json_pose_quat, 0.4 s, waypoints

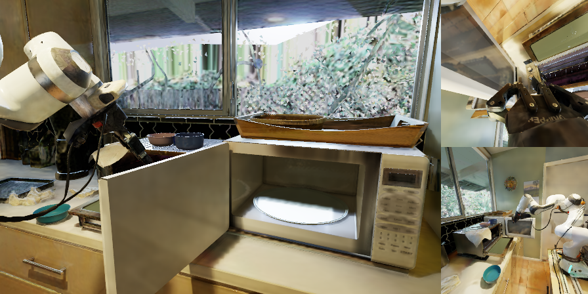R 542 -90 275, 51 -27 -82, 48 88 1, 33. Camera 27 -604 434, 86 47 -18, 48 -88 -1
{"arm": {"position": [0.542, -0.090, 0.275], "rotation": [0.295, 0.235, 0.923, -0.070], "gripper": 0.033}}

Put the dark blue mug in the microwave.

{"arm": {"position": [0.631, -0.091, 0.310], "rotation": [0.348, 0.156, 0.924, -0.026]}}
